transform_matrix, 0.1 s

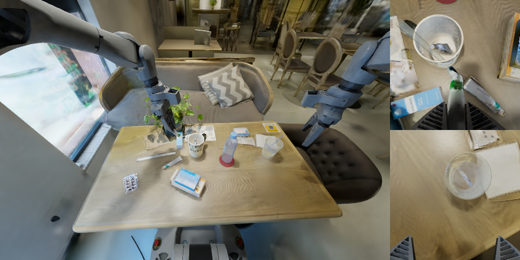R 472 -489 233, 0 0 -100, 88 -48 0, 94. L 549 134 209, -7 -23 -97, -97 25 1, 20. Base. Camera 58 23 685, 71 0 -70, -1 -100 0
right matrix: 0.481 0.877 0.004 0.472 0.877 -0.481 0.002 -0.489 0.004 0.003 -1.000 0.233; gripper: 0.094
left matrix: -0.236 -0.969 -0.067 0.549 -0.942 0.245 -0.228 0.134 0.237 0.009 -0.971 0.209; gripper: 0.020
base: 0.000 0.000 0.000

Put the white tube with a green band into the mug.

right matrix: 0.481 0.876 0.004 0.472 0.876 -0.481 0.002 -0.489 0.003 0.002 -1.000 0.233; gripper: 0.096
left matrix: -0.349 -0.935 -0.058 0.551 -0.923 0.353 -0.151 0.121 0.162 0.000 -0.987 0.217; gripper: 0.017
base: 0.000 0.000 -0.001
